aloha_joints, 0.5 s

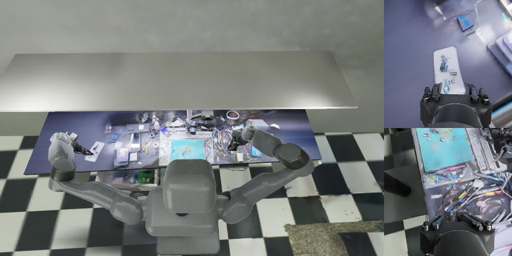R joints 82 42 -148 104 64 -10 -41, 414 -306 83, 5 27 -96, 98 -21 -1, 15. L joints -64 -24 143 -51 -65 15 57, 413 698 65, 15 -8 -98, -50 -87 -1, 60. Camera -81 -47 1355, 47 0 -88, -1 -100 -1
[-1.117, -0.425, 2.496, -0.890, -1.131, 0.269, 0.997, 0.67, 1.438, 0.729, -2.582, 1.818, 1.117, -0.176, -0.710, 0.17]

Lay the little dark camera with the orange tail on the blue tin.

[-1.117, -0.425, 2.496, -0.890, -1.131, 0.269, 0.997, 0.67, 1.454, 0.504, -2.625, 1.498, 0.906, -0.053, -0.955, 0.12]
